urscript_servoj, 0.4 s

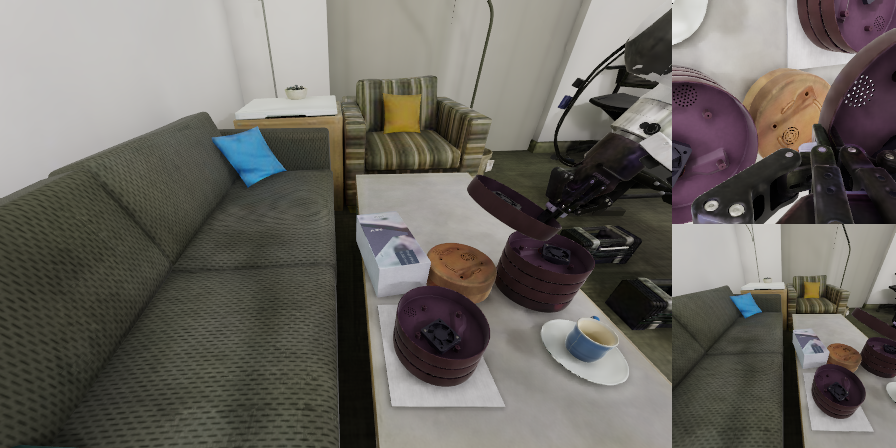R joints -24 53 19 -102 32 152 -30, 628 1 254, 10 48 -87, 21 85 49, 4. Camera 264 472 547, 82 -13 -55, -17 -98 -3
servoj([-0.4200, 0.9286, 0.3236, -1.7870, 0.5636, 2.6450, -0.5194])
rq_move(244)

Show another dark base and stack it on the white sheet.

servoj([0.0433, 0.8770, -0.0363, -1.8572, 0.3931, 2.8442, -0.1160])
rq_move(254)
